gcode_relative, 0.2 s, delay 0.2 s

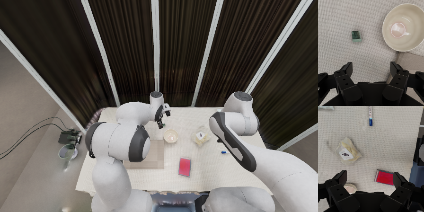R 333 -249 315, 1 3 -100, -100 2 -1, 85. L 526 98 136, 0 -2 -100, -96 -29 0, 70. Camera -63 73 1067, 64 2 -77, -1 -100 -3

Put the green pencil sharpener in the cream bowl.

T2 G91 G1 X10.8 Y-7.3 Z-4.6 A0.4 B0.0 C0.8 S70.0
